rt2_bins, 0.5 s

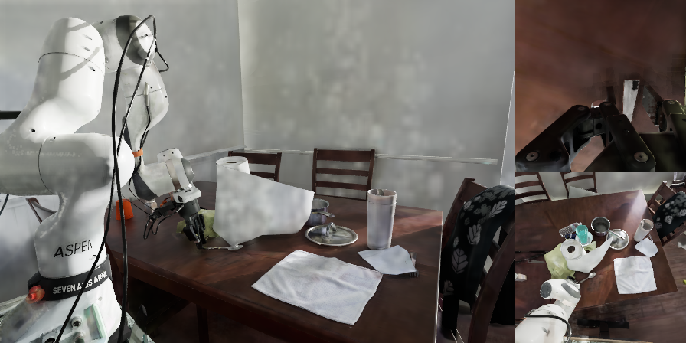R 428 225 23, 16 -22 -96, 80 60 0, 30. Camera -118 -631 478, 68 70 -20, 71 -70 -3

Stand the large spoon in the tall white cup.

0 129 128 126 128 128 128 164
